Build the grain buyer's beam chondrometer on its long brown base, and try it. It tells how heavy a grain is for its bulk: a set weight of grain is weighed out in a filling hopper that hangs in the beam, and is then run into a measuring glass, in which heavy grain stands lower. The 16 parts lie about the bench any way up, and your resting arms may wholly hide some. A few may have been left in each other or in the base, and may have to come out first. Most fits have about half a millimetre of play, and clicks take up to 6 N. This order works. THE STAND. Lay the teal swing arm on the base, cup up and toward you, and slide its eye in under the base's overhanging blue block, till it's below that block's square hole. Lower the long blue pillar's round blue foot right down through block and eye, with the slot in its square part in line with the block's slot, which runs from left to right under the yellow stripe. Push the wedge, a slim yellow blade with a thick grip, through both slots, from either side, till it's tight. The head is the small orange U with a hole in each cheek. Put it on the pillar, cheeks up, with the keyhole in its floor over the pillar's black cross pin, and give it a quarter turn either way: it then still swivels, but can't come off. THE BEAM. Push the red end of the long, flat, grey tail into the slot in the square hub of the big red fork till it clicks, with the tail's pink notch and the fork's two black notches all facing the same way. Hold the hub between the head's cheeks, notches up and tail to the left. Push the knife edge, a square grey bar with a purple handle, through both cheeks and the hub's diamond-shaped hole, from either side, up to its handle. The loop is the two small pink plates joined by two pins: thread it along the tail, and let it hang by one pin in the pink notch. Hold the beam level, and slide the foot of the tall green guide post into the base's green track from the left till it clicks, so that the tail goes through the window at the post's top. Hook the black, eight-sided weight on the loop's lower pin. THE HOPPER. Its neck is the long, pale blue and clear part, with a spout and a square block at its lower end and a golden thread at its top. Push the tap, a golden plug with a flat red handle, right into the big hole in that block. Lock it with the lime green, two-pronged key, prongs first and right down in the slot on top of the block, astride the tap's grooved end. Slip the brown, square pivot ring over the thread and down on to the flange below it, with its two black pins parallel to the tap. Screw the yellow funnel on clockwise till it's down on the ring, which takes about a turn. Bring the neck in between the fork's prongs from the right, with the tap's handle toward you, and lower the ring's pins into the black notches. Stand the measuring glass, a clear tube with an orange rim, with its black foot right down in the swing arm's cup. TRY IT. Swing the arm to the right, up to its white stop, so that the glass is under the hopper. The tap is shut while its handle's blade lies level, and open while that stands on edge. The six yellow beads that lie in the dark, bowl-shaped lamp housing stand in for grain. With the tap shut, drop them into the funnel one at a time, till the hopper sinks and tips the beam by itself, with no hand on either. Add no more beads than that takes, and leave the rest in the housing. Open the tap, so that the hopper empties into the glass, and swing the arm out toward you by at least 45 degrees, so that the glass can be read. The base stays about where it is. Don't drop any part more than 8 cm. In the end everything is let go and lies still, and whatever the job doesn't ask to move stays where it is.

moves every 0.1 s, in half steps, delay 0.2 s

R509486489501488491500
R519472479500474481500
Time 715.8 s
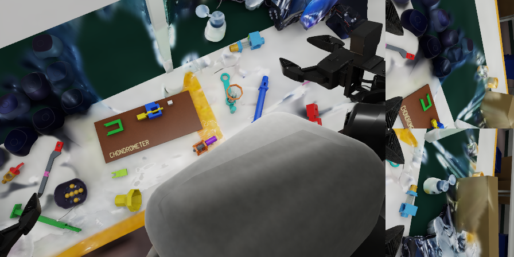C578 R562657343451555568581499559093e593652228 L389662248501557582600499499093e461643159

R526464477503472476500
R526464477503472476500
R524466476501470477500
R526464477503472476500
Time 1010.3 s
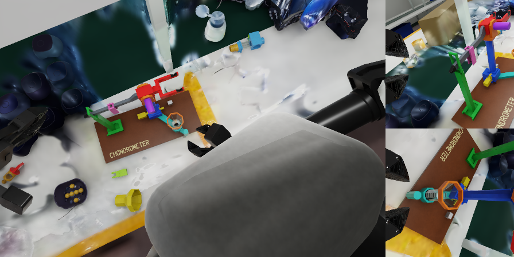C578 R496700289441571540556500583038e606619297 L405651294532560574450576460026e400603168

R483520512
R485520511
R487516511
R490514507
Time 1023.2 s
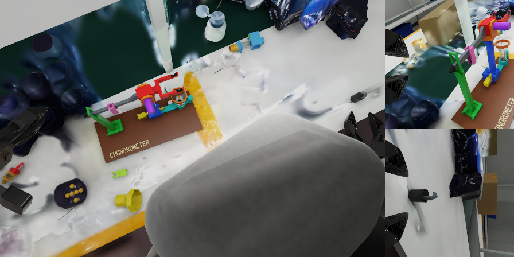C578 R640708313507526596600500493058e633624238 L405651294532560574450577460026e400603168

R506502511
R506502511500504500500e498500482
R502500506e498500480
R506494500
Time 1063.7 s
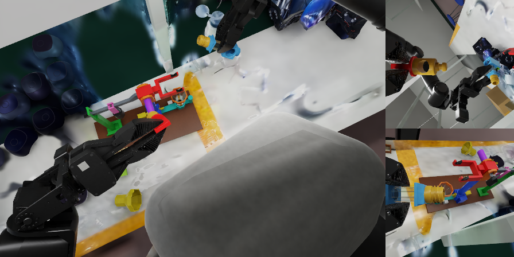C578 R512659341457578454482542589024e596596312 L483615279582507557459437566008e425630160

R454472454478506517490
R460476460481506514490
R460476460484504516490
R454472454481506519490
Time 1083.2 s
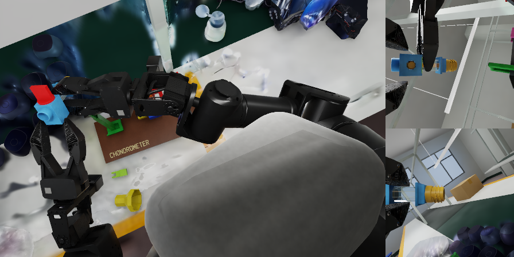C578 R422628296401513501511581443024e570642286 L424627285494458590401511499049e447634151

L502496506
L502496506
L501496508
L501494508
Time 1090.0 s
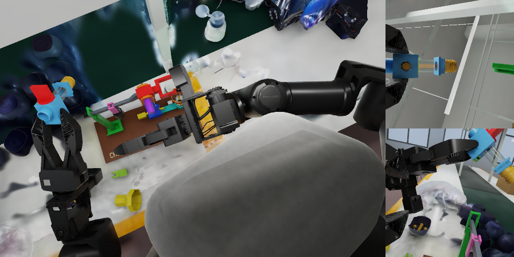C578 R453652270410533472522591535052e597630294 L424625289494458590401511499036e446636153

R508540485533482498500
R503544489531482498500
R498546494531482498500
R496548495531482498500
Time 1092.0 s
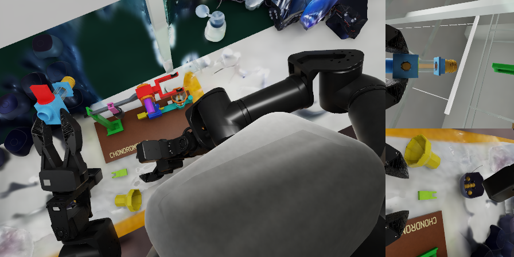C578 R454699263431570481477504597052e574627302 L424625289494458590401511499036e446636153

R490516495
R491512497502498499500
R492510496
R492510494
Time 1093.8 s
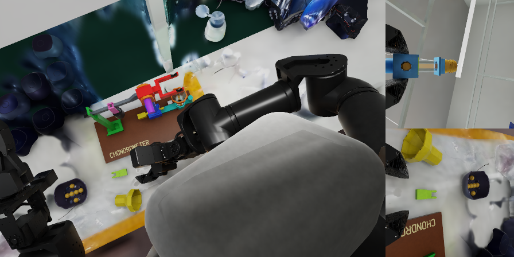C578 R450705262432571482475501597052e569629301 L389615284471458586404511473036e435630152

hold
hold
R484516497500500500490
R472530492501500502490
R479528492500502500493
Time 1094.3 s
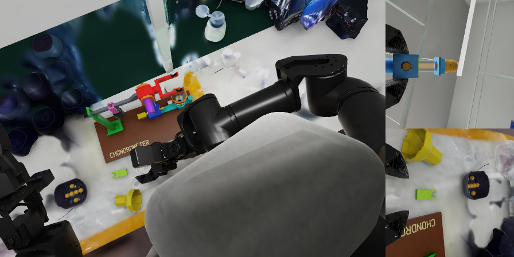C578 R449705262432571482475500597051e568629300 L389615284471458586404511473036e434630152

R485524492
R482520495
R482518497
R491514499
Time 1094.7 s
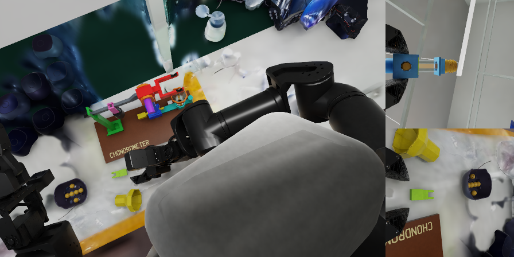C578 R445710261432571483476500597043e564632298 L389615284471458586404511473036e434630152

R491510499
R491510499
R491508499
R493508498
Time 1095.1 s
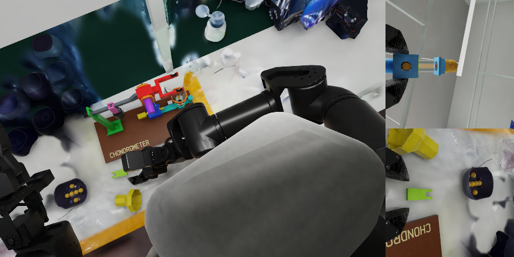C578 R442713260432571483476500597043e561633296 L389615284471458586404511473036e434630152

R493508498
R493508498
R495508497e498512488
R497504499e501510491
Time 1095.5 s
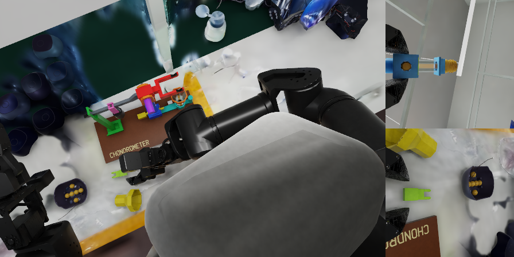C578 R440714260432571483476500597043e559634295 L389615284471458586404511473036e434630152

hold
hold
hold
R499498503500500500460
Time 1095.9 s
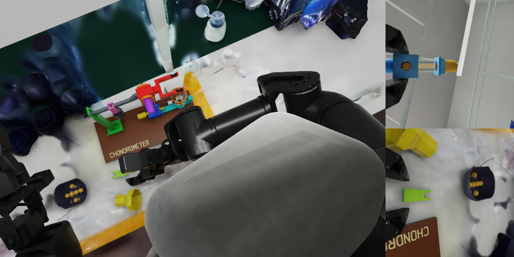C578 R440715259432571483476500597043e559635294 L389615284471458586404511473036e434630152

R501500502500500500460
R501500502502500499468
R501500502502500499480
R500500500500500500480
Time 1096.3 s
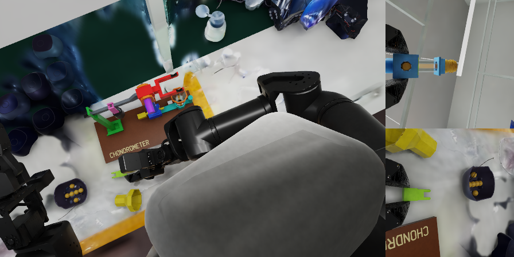C578 R440715259432571483476500597021e559635294 L389615284471458586404511473036e434630152

R500500500500500500480
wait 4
R500474500
R500446500
R497426505501498504490
R499426509504498505490
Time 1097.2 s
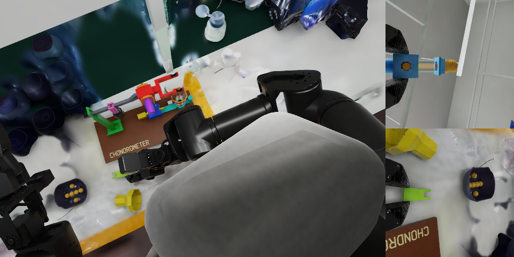C578 R441714259433572483476500597021e559634294 L389615284471458586404511473036e434630152

R509428527516494512490
R517424539525488519490
R525428546528486522490
R529430543528486521490
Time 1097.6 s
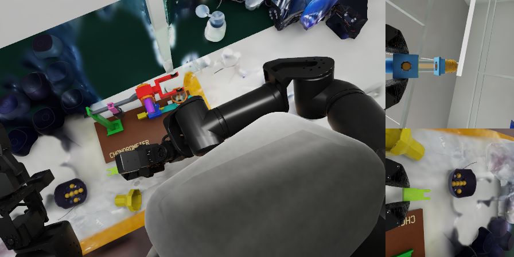C578 R441697263428568486473491596021e563628301 L389615284471458586404511473036e434630152

R530430541528486521490
R525426540528484521490
R528430541529486520490
R527430544529486520490
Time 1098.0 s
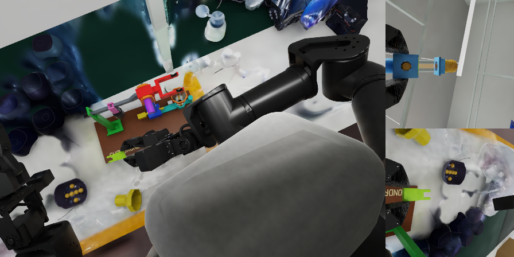C578 R446682272419558491467467588021e575619307 L389615284471458586404511473036e434630152

R528432541527486519490
R527430546528486521490
R527432544528486521490
R525436545529488518490
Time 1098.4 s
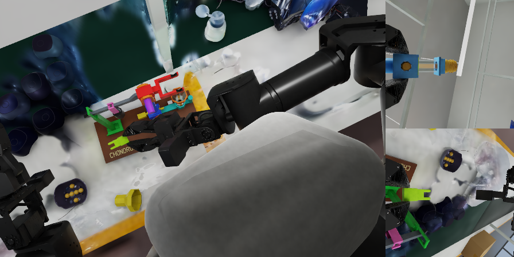C578 R451667281412547494465444575021e586609311 L389615284471458586404511473036e434630152

R512440538529488518490
R500444534528486521490
R487452531528486521490
R479460534529488518490
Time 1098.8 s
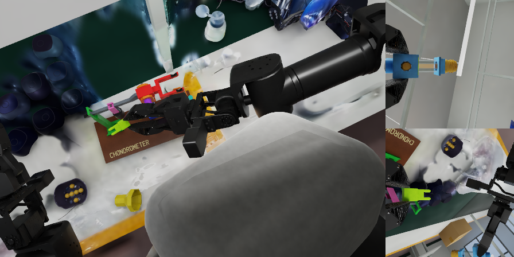C578 R454653289406534493468425558021e595601311 L389615284471458586404511473036e434630152

R471460526528488521490
R466460524528488521490
R466462526528488521490e468486512
R466456526528486521490
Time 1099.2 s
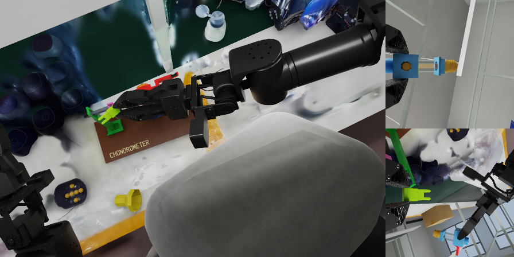C578 R450644295403521489476411538021e594599312 L389615284471458586404511473036e434630152

R467462527529486518490
R467460527529488520490
R466456526530488522490
R466456524528488521490
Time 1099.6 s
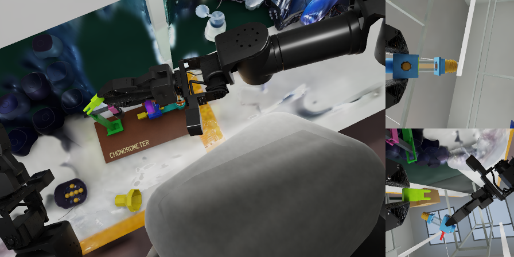C578 R443635299402509482488402517021e586596315 L389615284471458586404511473036e434630152

R464458526528488521490
R464458526528488521490
R469476514516494512490
R478490503505498503490
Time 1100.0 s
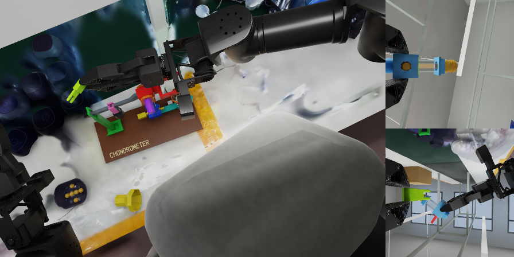C578 R436627304404498474503400496021e578595316 L389615284471458586404511473036e434630152

R485498492
R486498496
R486498496
R489498497501500502490
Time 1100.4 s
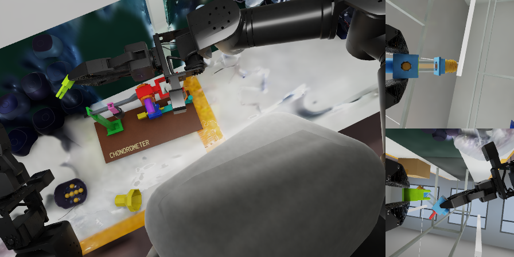C578 R432625304404497471506401491021e573594317 L389615284471458586404511473036e434630152

R489498497
R488498495
R492498496
hold
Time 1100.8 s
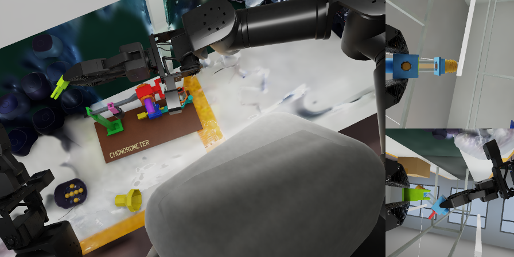C578 R430624304404496471507401491021e571594317 L389615284471458586404511473036e434630152

hold
hold
L504500501503500491490e504504501
L515506501511502469490e521512500
L532516502518506440490e542522499
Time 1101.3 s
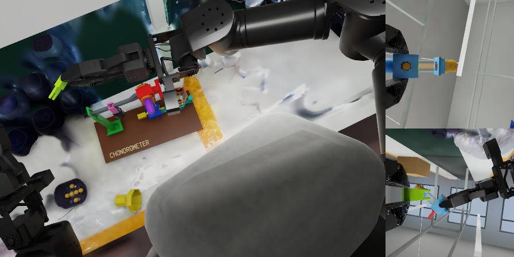C578 R429624304404496471507401491021e570594317 L389615284471458586404511473036e434630152

L551526507526510416490e561530499
L569530514531512400490e573534504
L584532521532514391490e578532507
L597524528534518395490e576528509
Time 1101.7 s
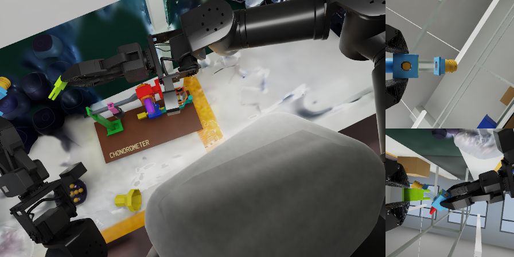C578 R429624304404496471507401491021e570594317 L395620284454465581421559481036e443634152

L598512530531520406490e571522511
L584500528524518425490e556516510
L554490518515512455490e536510507
L523490507507504483490e516504503
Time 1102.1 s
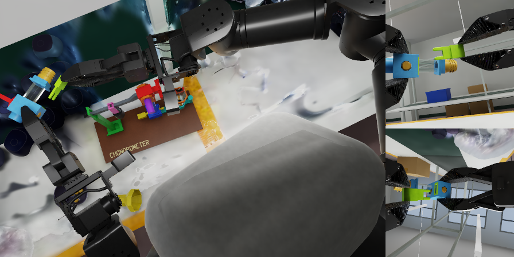C578 R429624304404496471507401491021e570594317 L412626289445485582480598504036e457639154

L504494501
L500496500
L500496500
L500496500
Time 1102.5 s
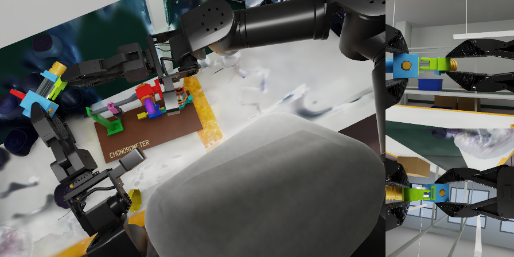C578 R429624304404496471507401491021e570594317 L417625291446489584493599509036e461640155

L500496500
L500496500
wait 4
R499504498501498497490
R499506496503498495490
hold
hold
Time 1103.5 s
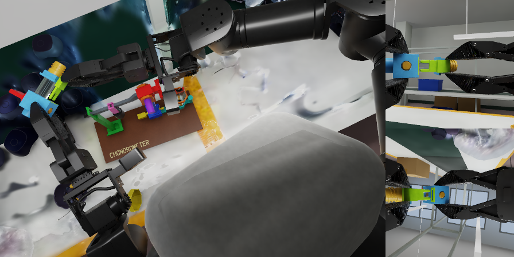C578 R429624304404497471506401491021e570594317 L417625291446489583493599509036e461640155

hold
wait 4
R501498497
R501496496
hold
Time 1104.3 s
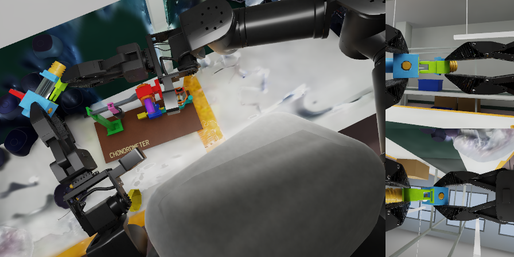C578 R429625303404498470505401490021e570594317 L417625291446489583493599509036e461640155

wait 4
R499498503
hold
hold
hold
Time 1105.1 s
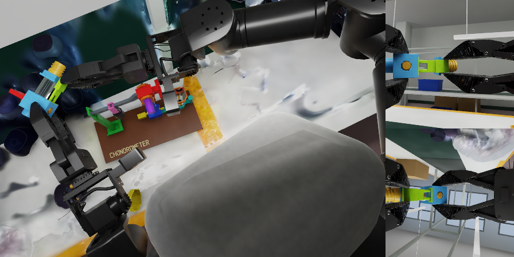C578 R429624302404498470505401490021e570594317 L417625291446489583493599509036e461640155

hold
R497500497
R495502491
R497500490
R499500492
R500500494
R500500494
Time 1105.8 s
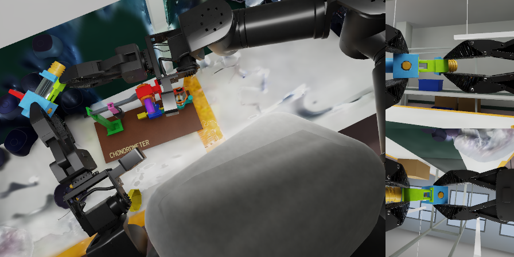C578 R428624303404499471505401489021e570594317 L417625291446489583493599509036e461640155

R500500494
R500500494
R500500494
R500502494
R500502494
R500500494
R501500496
R501502496
R501500496
R501500496
R499500496
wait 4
R503500501
R504500505
R504500507
R501500516 L495500497
R501500516 L495500497
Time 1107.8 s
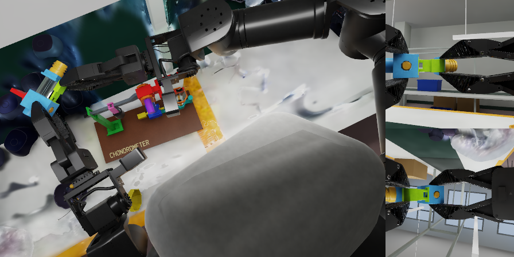C578 R429624301405498469505401491021e570594317 L418624291447489584493599509036e461640155

R501500516 L495500497
R501500516 L495500497
R500500513
R501500510
R500500506
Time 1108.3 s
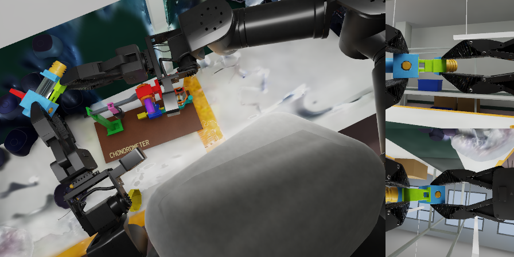C578 R429624302405498470505401490021e570594317 L417624291446489584494599509036e461640155

R499500504
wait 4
R496500501
R495500504
hold
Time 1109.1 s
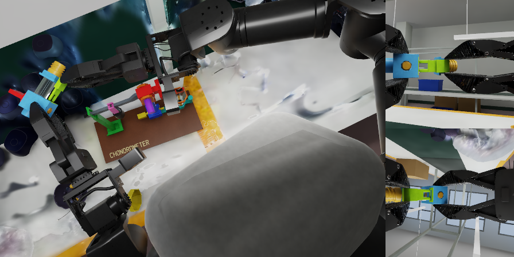C578 R429624303404498470505401490021e570593317 L417624291446489583493599509036e461640155

hold
hold
hold
R499496498
R499496498
R500496500
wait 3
R497498497
R495498491
R494498489
R496500493
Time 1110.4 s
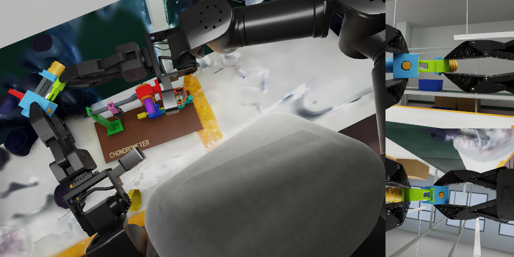C578 R428624303404499471505401490021e570593317 L417624291446489583493599509036e461640155

R498500494
R498500494 L504502501
R498500494 L504500501
R498500494 L503500503
R498500494 L503500503
R498500494 L503500503
R498500494 L504502501
R500500494 L504502501
R500500494 L505502503
R501500496 L505502503
R501500496 L505500503
R499500496 L505500503
R504500499 L505502503
R507500502 L505502503
R508500504 L503502503
R505500503
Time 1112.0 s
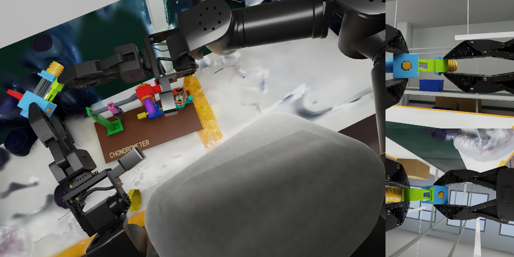C578 R428624303404499471505401490021e569593317 L417624291445489583493599509036e461640155

hold
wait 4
R506502498
R507502496
R505502496
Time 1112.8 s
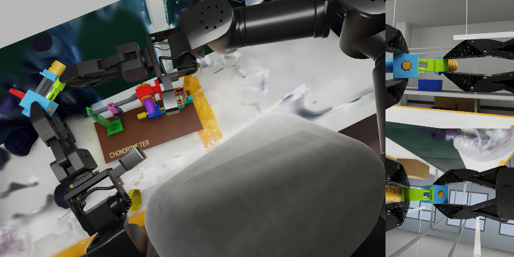C578 R429624303404498471505401490021e570593317 L417624291446489583493599509036e461640155

R503502497 L497498497
hold
hold
hold
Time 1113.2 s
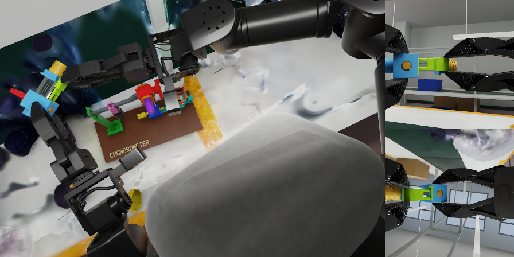C578 R429623303404498471505401490021e571593317 L417625291446489584494599509036e461640155

hold
R500506500
R500508500
R499506503
R499504503
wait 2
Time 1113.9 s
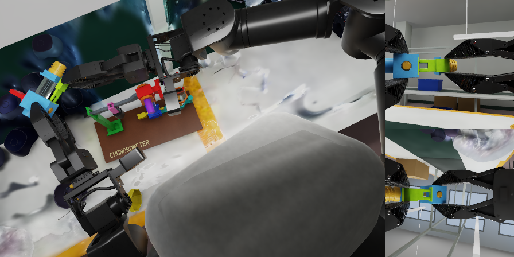C578 R430624302404498471505401490021e571593317 L417625291446489583494599509036e461640155

hold
R497502497
R495502491
R496502493
R498500494
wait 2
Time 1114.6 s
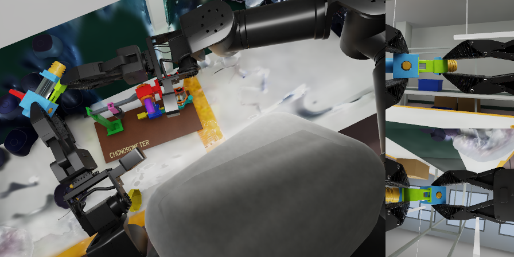C578 R429624302404498471505401490021e570594317 L417625291446489583494599509036e461640155

hold
R494500489
R490502482
R489502478
R491502484
R494502487
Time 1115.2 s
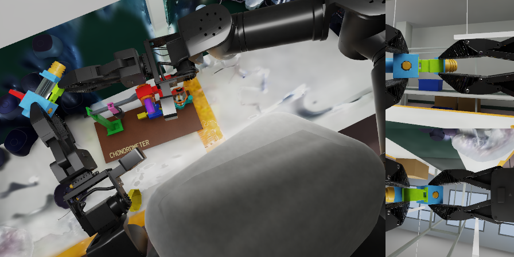C578 R428624300404498471505401490021e570594317 L417625291446489583494599509036e461640155

R496500493
R496500493
R494500489
R494502487500498500490
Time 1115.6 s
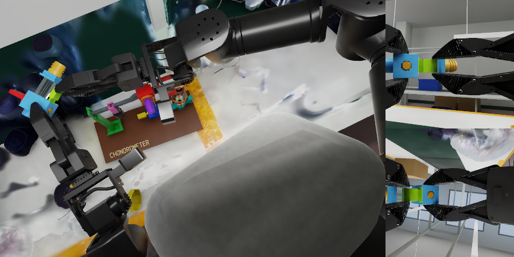C578 R426625298404498471505401490021e569595317 L417625291446489583494599509036e461640155

R493502485
R494502489
R498500494
R499500496
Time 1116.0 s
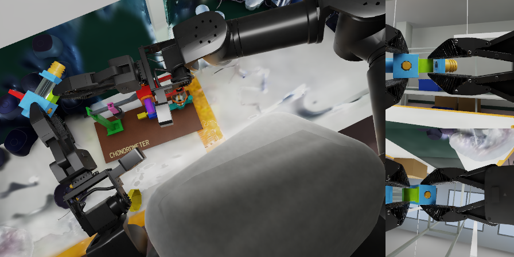C578 R425625296405498470505401490021e568595316 L417625291446489583494599509036e461640155

R499500496
R499500496
R499502496
R499502496
R499500496
R499500496
R499500496
R499502496
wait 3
R501500496499498498514
R501500496499498498512
R501500496500500500510
R501498508 L492500496
R502500506 L495500497
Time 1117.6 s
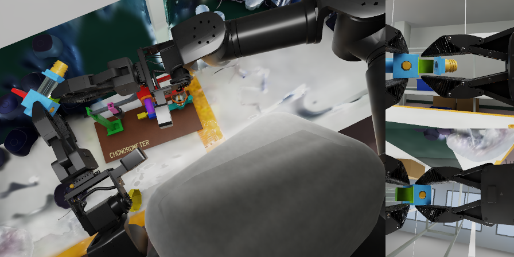C578 R425625295405499469504401490030e567595316 L418625291447489584494599509036e461640155

R502500506
R501500504
R499500504
hold
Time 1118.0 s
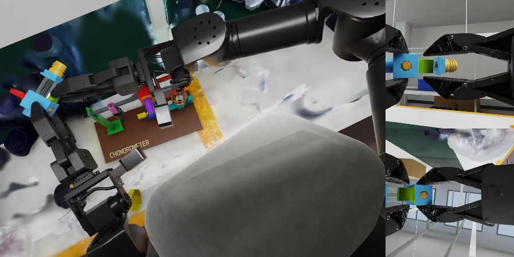C578 R425625295405499470505401490032e567595316 L417625291446489584494599509036e461640155

hold
hold
hold
R530500507500500500536
